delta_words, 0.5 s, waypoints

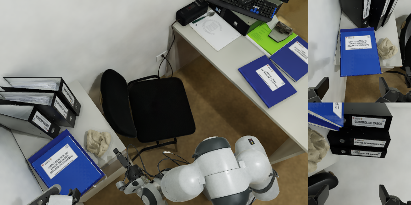R -185 1195 242, -64 5 77, -7 -100 0, 90. L -337 948 17, -30 87 40, 79 -1 61, 89. Camera 1358, 0 92 39, 100 0 0

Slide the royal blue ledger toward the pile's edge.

R left 33 down 84 near 174 ccw 28 tipleft 4
